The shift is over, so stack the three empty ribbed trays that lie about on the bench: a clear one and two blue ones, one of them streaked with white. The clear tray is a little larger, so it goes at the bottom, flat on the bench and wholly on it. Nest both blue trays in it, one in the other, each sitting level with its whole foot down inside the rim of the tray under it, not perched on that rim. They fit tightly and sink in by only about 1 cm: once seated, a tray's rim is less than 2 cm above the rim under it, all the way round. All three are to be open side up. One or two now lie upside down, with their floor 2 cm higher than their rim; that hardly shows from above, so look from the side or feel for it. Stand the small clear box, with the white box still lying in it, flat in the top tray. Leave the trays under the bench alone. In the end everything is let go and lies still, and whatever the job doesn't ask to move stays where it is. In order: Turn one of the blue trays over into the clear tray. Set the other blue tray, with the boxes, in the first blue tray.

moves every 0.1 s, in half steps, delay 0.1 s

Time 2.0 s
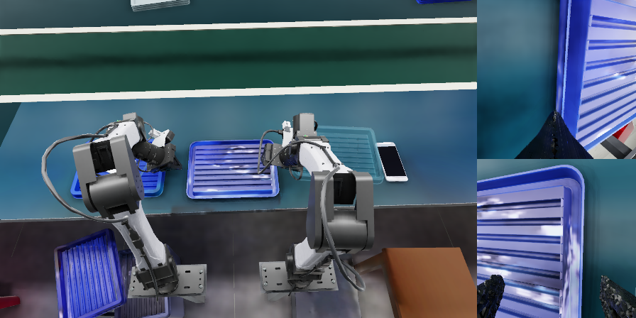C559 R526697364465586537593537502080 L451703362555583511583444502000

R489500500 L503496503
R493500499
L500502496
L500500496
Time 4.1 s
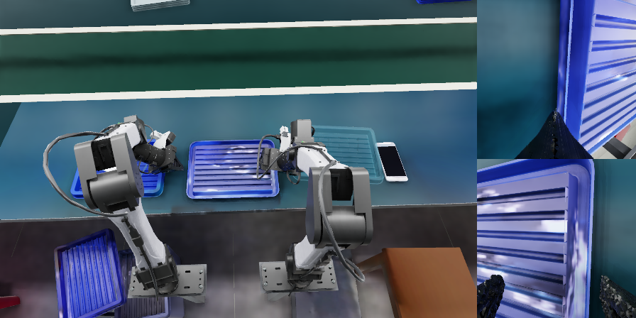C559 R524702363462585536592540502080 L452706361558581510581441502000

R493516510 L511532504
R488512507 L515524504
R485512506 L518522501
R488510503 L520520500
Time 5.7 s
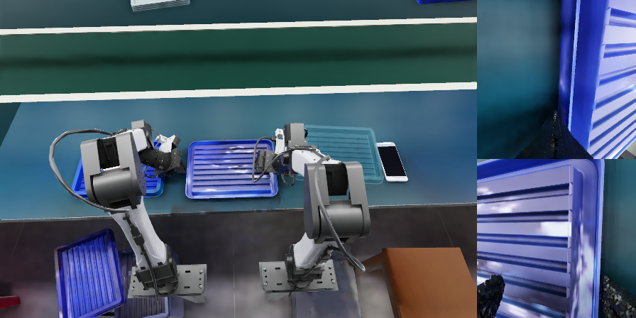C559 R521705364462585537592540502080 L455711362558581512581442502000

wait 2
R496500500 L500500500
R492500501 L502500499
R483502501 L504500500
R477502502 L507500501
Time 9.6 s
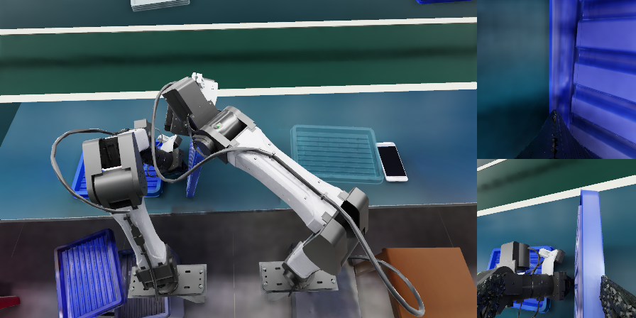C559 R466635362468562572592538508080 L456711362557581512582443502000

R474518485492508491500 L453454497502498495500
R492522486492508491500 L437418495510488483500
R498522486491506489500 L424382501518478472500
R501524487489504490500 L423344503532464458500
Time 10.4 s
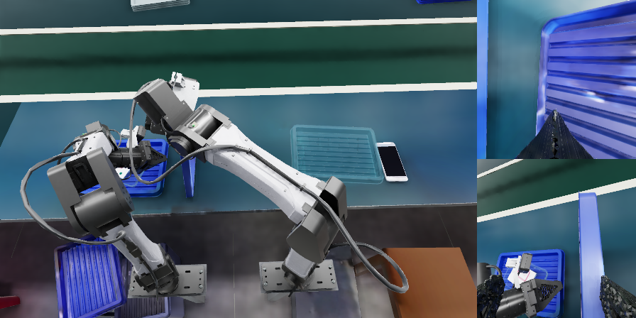C559 R458634361471560574592538505080 L441686362569560541564423506000

R483522486492502491500 L513356501536464443500
R474522485493502490500 L507388510530472458500
R467522484493502490500 L492412517525480472500
R463524486495502489500 L480436520519486483500
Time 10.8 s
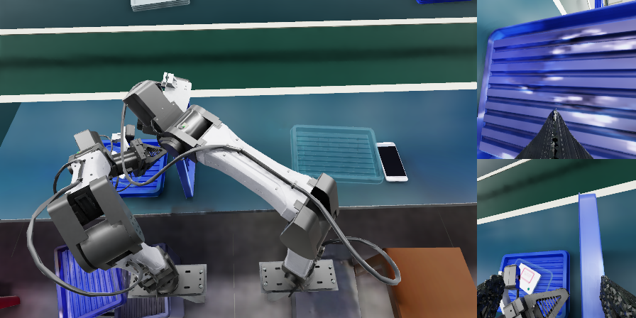C559 R453633361471559575592539506080 L446671359573537558542409505000

R459524487495504489500 L479456516515492489500
R462520488494504487500 L480464509513494494500
R463516490494504487500 L481466506512494497500
R476504491494506487500 L480468504511494500500
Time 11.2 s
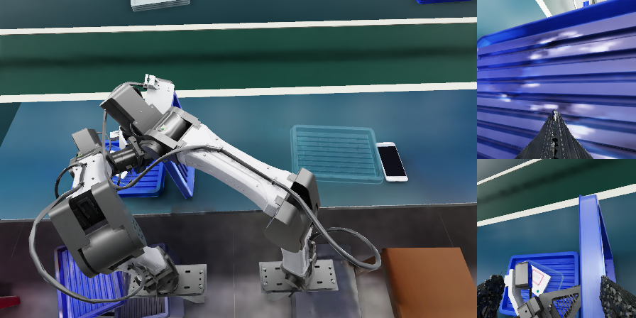C559 R444633361470557576592539507080 L446668361573531561537407504000

R490490491494506487500 L482470504511496500500
R503478492495506489500 L482472504512496501500
R513466494499506492500 L486478502509496500500
R529466496499504498500 L491484504505498502500
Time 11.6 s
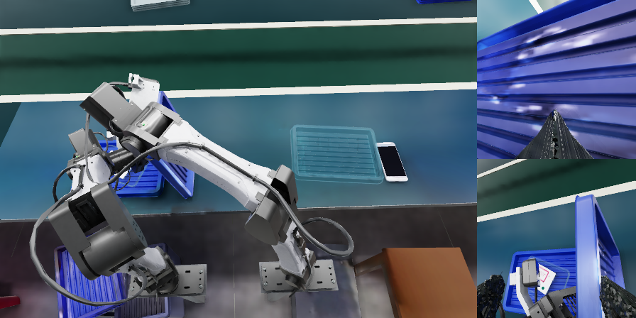C559 R438632360471560575593537506080 L444666361572529563536407502000

R539472498498502501500 L497490503
R553482501493496514500 L497496503
R567482499490490526500 L497496503
R572468505486484548500 L497496503
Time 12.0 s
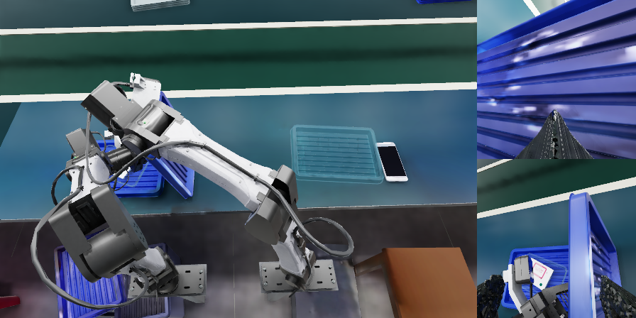C559 R441635359472564572593536505080 L444665361572528564536407500000

R559444511489480568500
R536444508489474584500
R518454505488468588500 L500504500
R498462501486464592500 L501504497
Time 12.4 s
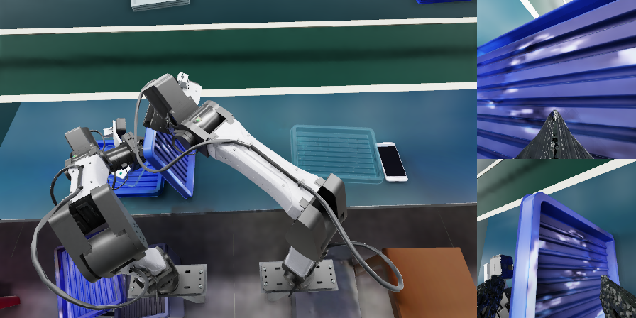C559 R456638362455563563582557502080 L444664362572528564537407499000

R485460500486460593500 L501504497
R474456496490460596500 L501504497
R471450493492460595500 L501504497
R469436490497462587500 L501504497
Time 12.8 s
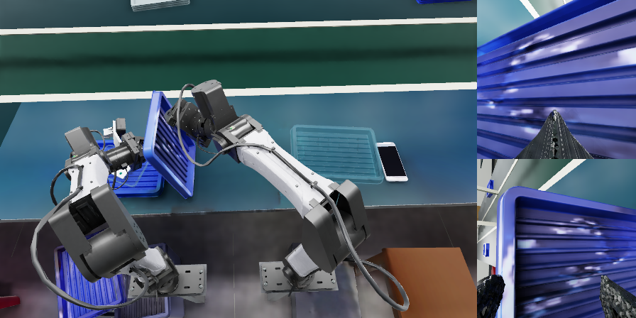C559 R458647364429550548556583496080 L444664362572528564537407500000

R474422490502466578500 L500504500
R478416490511474559500 L500504500
R483432490511480541500
R489446494511486526500
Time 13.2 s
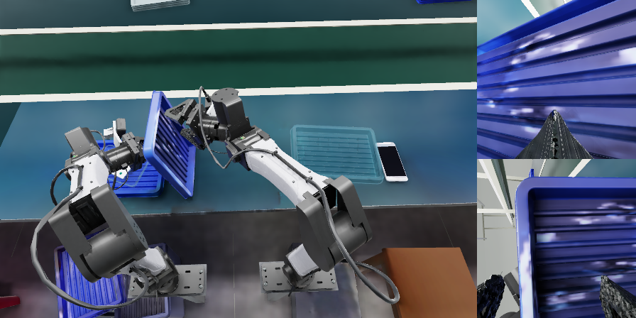C559 R456644364412527538528596496080 L444664361572528564536407500000

R495460498509490516500
R499472498507494510500
R502478499506496508500
R503484501505496507500
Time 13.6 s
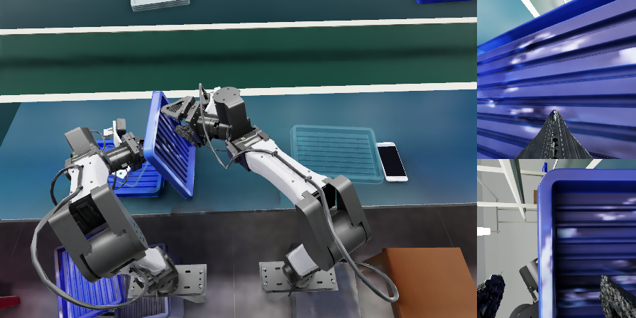C559 R454640363409520535521598499080 L444664361572528564536407500000

R503490501
R502496499
hold
hold
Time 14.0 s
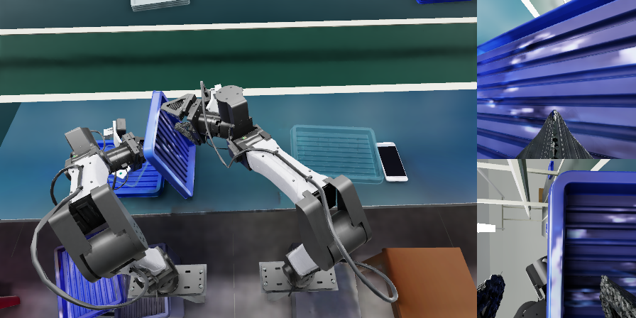C559 R454638363408517534518598501080 L444664361572528564536407500000

hold
hold
R494504501499502498465
R487504501501500497465
R472508501501500497482
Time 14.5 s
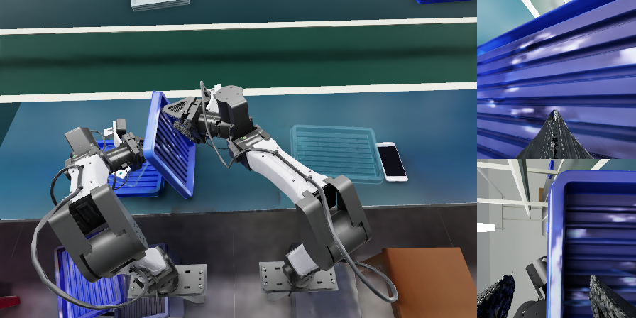C559 R454638363408517534518598501054 L444664361572528564537407500000

R462508504
R455502502
R454490505506502499500
R463476510510506502500
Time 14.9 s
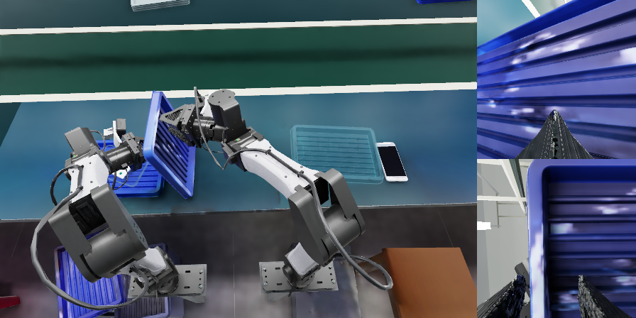C559 R450644362407521531521598498045 L444664361571528564537407500000

R469466514511506504500
R475464513511506504500
R480464513509506505500
R483464512509506505500
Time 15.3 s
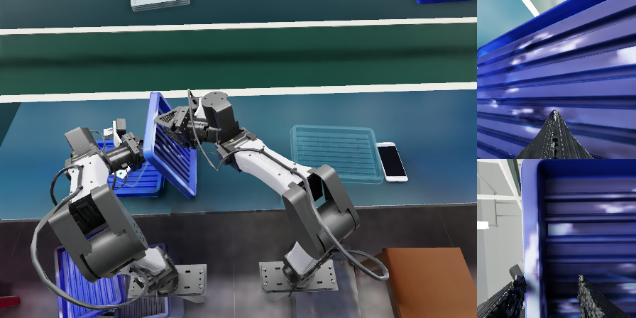C559 R447645362407521531522598498045 L444664361571528564537407500000

R484466509509506505500
R487466510509506505500
R487466510509506505500
R489468509508504503500
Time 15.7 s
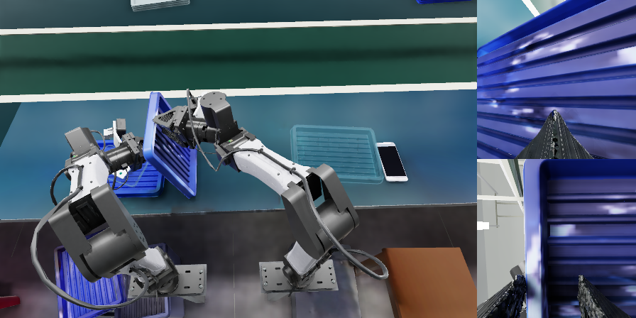C559 R446645362407520531521598499045 L444664362571528564537407500000

R489468509508504503500
R490472507506504504500
R495484504
R499496503
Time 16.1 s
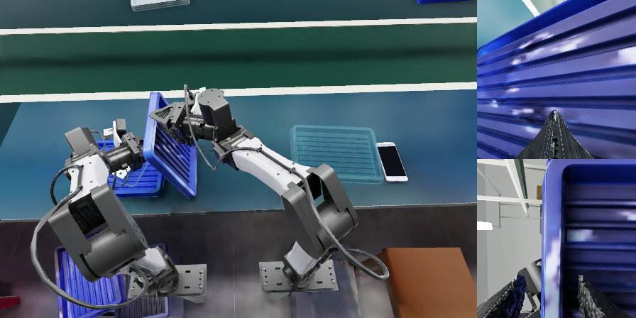C559 R445641363407518533519598502045 L444664362571528564537407500000

hold
hold
hold
hold
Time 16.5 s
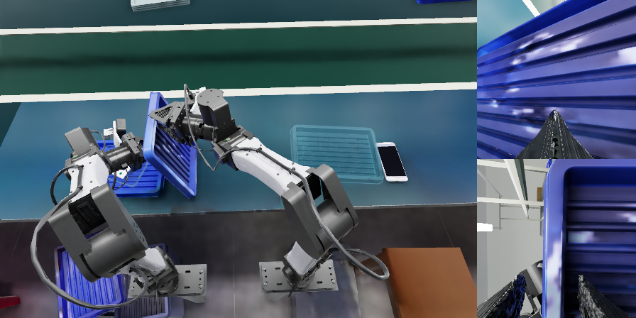C559 R445641364408518534520598501045 L444664362571528564537407500000

R500498500500500500460
R500498500500500500460
R500498500500500500476
R500498500500500500488
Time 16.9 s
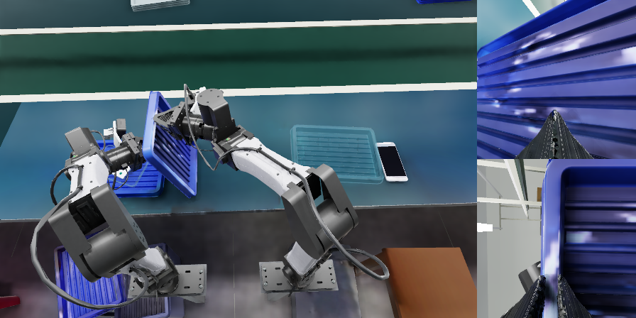C559 R445641364408518534519598501013 L444664362571528564537407500000

R500500500500500500488
R500500500500500500488
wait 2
R500498500 L499500498
hold
R503484497503500501490 L485494487
R505472491505500502490 L473490475
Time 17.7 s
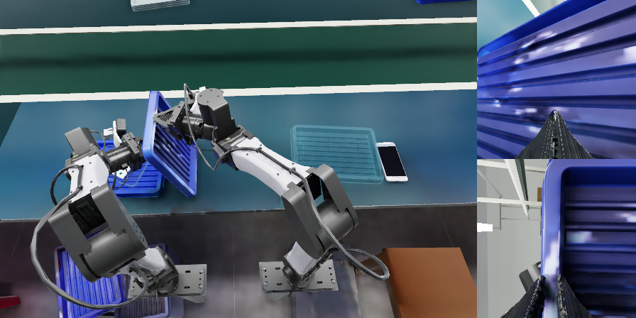C559 R445640364408518534519598502013 L443664361571529564537407500000

R525446491507500497490 L460482463
R542422490509500492490 L459478452
R582416497509502472490 L477482458499504494500
R619418502509504457490 L495488463499506492500
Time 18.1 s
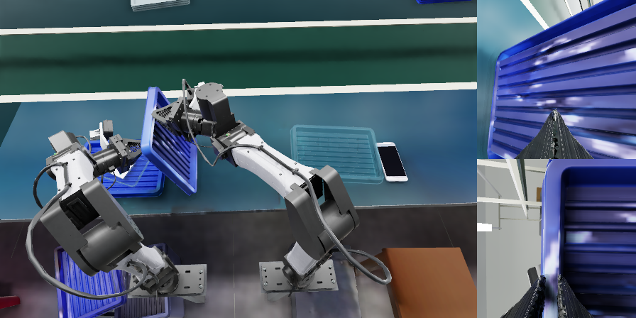C559 R446635364408519535521598503013 L435662358569530566540408500000

R651470506504506439490 L512492473498506490500
R664530496496502425490 L512492482499504492500
R662598486486500419490 L508490488499502492500
R660632482482498418490 L506490493499500492500
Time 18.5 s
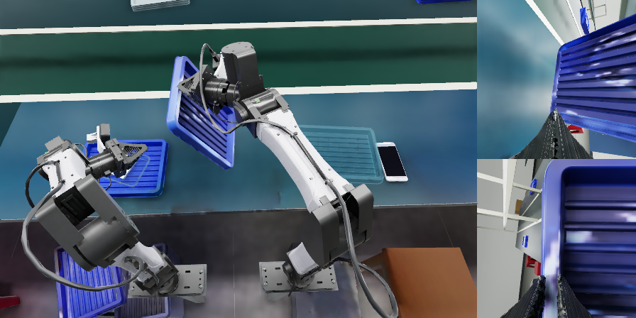C559 R467622372418535546543590509013 L435662355571530564540408499000

R655644484481498421490 L502490495499500492500
R653644490484498424490 L502490495499498492500
R651638495486498429490 L501490497499498494500
R649636496488498433490 L501494497
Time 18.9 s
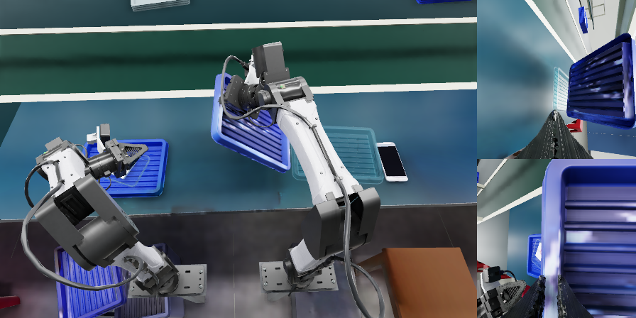C559 R490638375438563547572570502013 L435662355571529564538408499000

R649638496489498435490 L501496497
R647650492485500437490 L501498497
R645656493484500439490
R645652493485500441490
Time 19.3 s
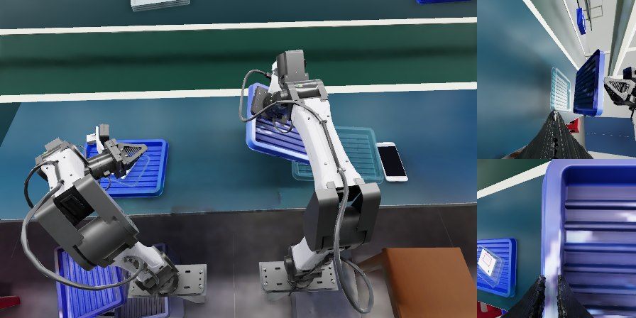C559 R512654378460578549589546499013 L435661355572528564537407499000

R644642500488500444490
R644634509494498446490
R645626513496498447490
R647622512496498447490
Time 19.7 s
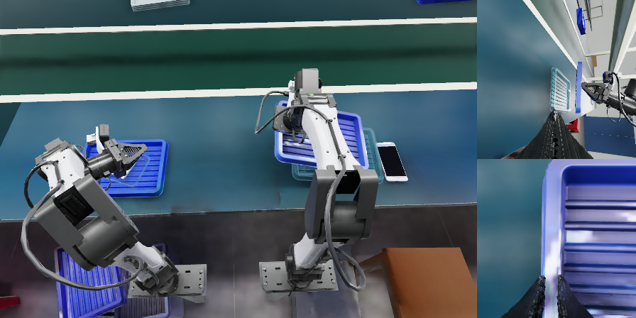C559 R533673380482587546597523495013 L435661355572528564537407500000

R631604510496498451490
R616588506497498458490
R578560498497496469490
R551542491497496477490
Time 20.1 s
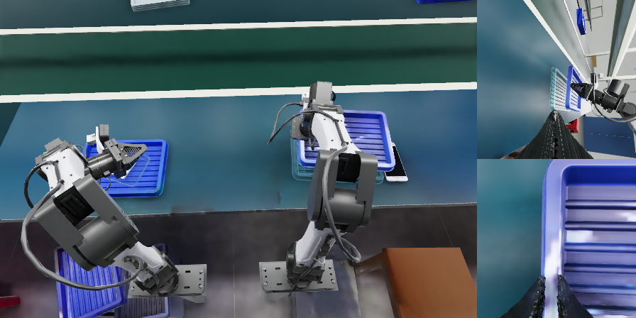C559 R552687384501589546600502493013 L435661355572528564536407500000

R526530484494496487490
R517530479492498492490
R512532473489498494490
R511534471488500497490
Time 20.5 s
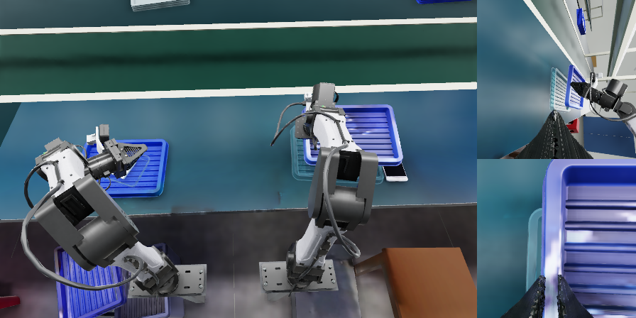C559 R555687386506587549600496494013 L435661355572528564536407500000

R510534469488500497490
R510534469488500497490
R508530473488500499490
R505518482493500499490
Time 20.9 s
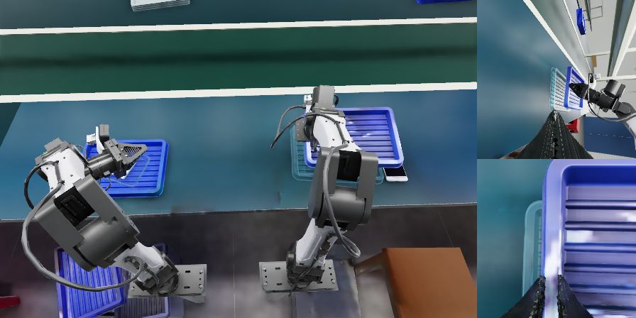C559 R556690384507588547600495495013 L435661354572528564536407500000

R502510490
R499506494
R500504496
hold
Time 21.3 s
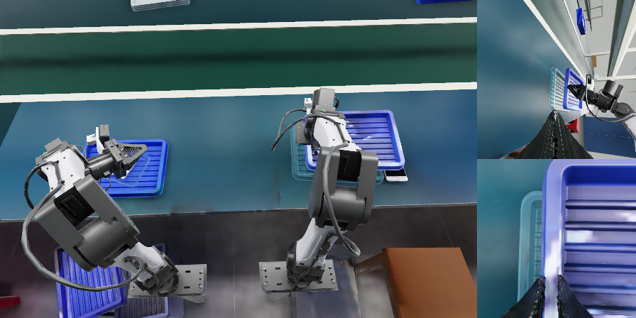C559 R557691383507589545600494495013 L435661354572528564536407500000

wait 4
R493504499
R487506499501502502490
R473514503502502505490
R464518507505504507490
R463518514509504505490
R465516520511504504490
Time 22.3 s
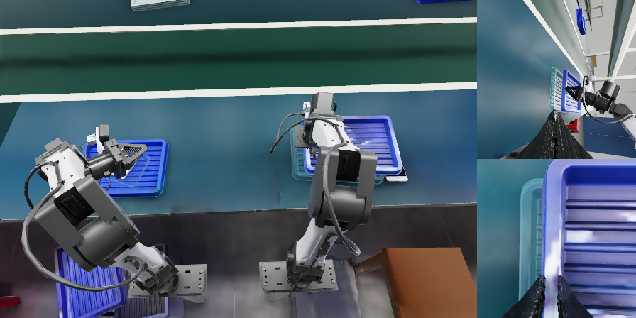C559 R555695381507590543600496494013 L435661354572528564536407500000

R477514521511504504490
R487510521510504502490
R489506520510504502490
R491504519510502502490
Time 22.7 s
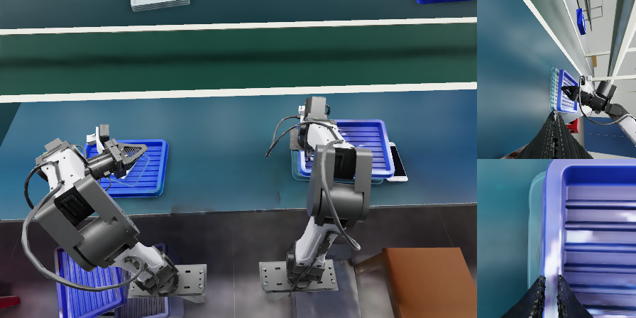C559 R552698381506590543600497493013 L435661354572528564537407500000

R490502517509502500490
R490502517509502500490
R489498516507502501490
R489496516507502501490
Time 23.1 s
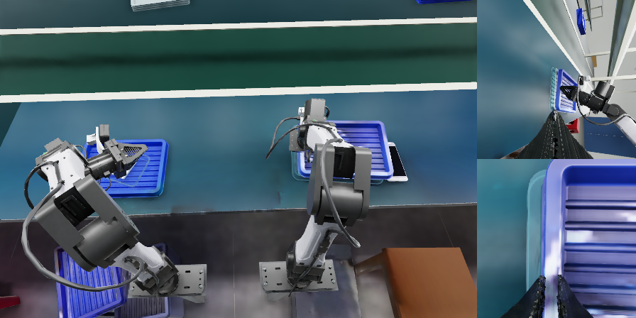C559 R552700381506590544600497493013 L435661354572528564537407500000

R489494516507500501490
R489492516507500501490
R489494516507500501490
R489494514507500501490
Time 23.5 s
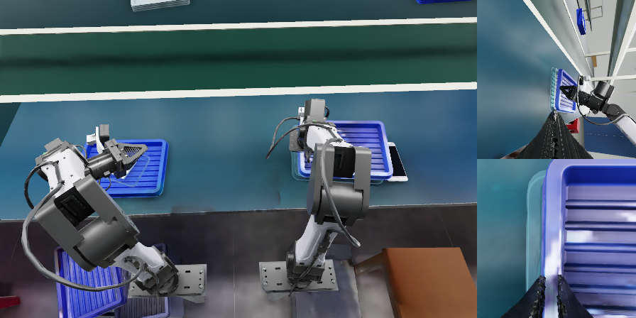C559 R552700382506589545600497492013 L435661354572528564537407500000

R490494513
R492496508
R495498504
hold
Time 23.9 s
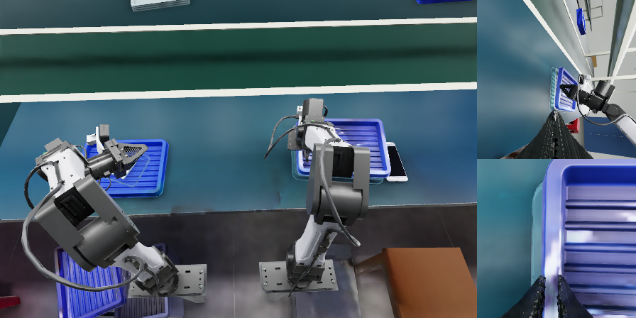C559 R551699383506588547600498493013 L435661354572528564537407500000

hold
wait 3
R499502498
R498504495498500501490
R494504492496500500490
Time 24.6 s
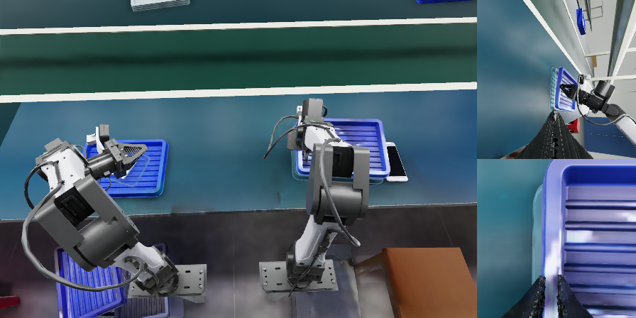C559 R551700383506588547600498492013 L435661354572528564537407500000

R491504489494500501490
R489506485492500501490
R488506483491500504490
R487508481491502504490
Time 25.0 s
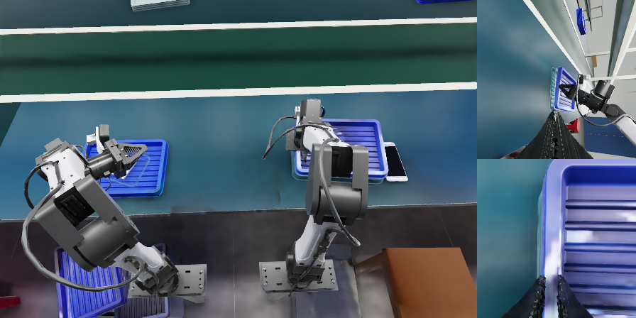C559 R549700383505588547600498493013 L435661354572528564537407500000

R485510480490502507490
R481510478489500509490
R483512477487500510490
R483510477488500512490
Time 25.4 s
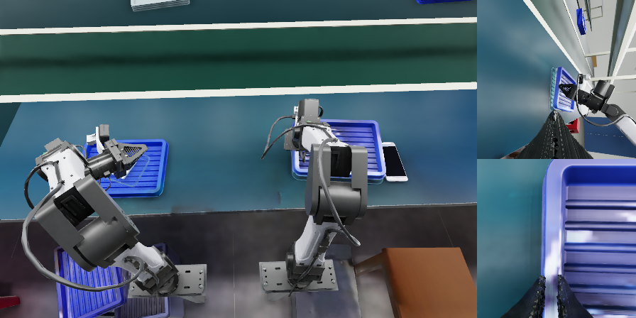C559 R548700383504588547600499492013 L435661354572528564537407500000

R485510476487500510490
R484510479490498511490
R485508480490498511490
R486508482491498508490
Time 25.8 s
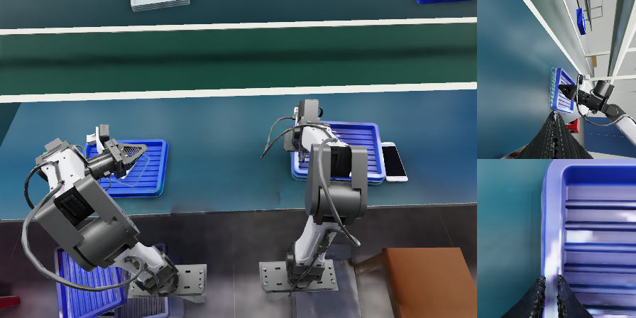C559 R548701382504589545600500491013 L435661354572528564537407500000

R486508482491498508490
R487508481491498508490
R488506483492498508490
R490504487493498505490
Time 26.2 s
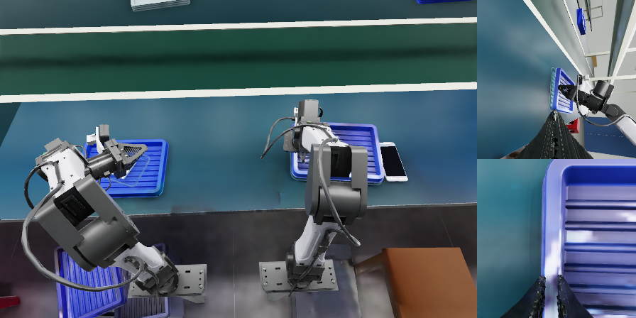C559 R547701381502590544600502491013 L435661354572528564537407500000

R495502493
hold
hold
R502496504
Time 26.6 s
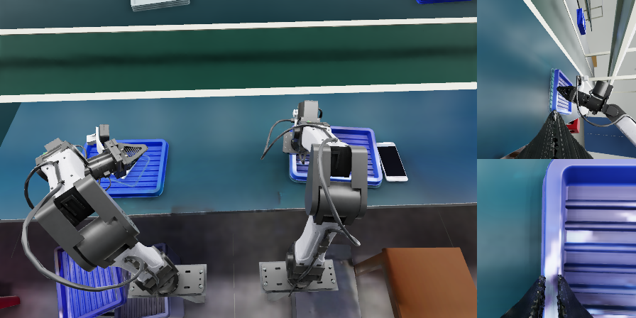C559 R546702379500591541600504492013 L435661354572528564537407500000

R502496504
R502496504
R502496504
R502496504
R502496504
R502496504
R502496504
R502496504502500499533 L484508503501500508540
R502496504502500499533 L466516506501500517540
R502496504502500499524 L423538514503498536530
